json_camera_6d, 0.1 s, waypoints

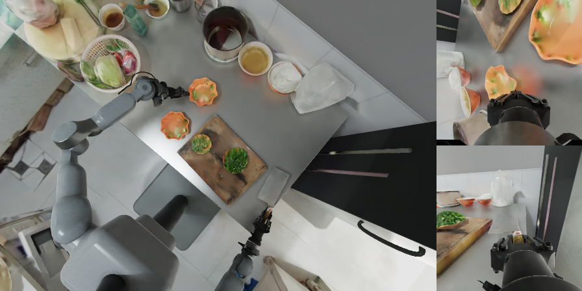R 274 343 1165, 49 -81 33, 86 51 -3, 26. L -153 -280 1195, 66 -8 75, -74 12 66, 2. Camera 1230, 0 -5 -100
{"right": {"position": [0.274, 0.343, 1.165], "rotation": [0.148, -0.299, -0.943, 0.862, 0.507, -0.026], "gripper": 0.026}, "left": {"position": [-0.153, -0.280, 1.195], "rotation": [0.141, 0.990, -0.022, -0.738, 0.120, 0.664], "gripper": 0.002}}

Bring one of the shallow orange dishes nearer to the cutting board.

{"right": {"position": [0.278, 0.340, 1.157], "rotation": [0.137, -0.283, -0.949, 0.861, 0.508, -0.027], "gripper": 0.000}, "left": {"position": [-0.151, -0.280, 1.190], "rotation": [0.146, 0.989, -0.019, -0.738, 0.122, 0.664], "gripper": 0.000}}
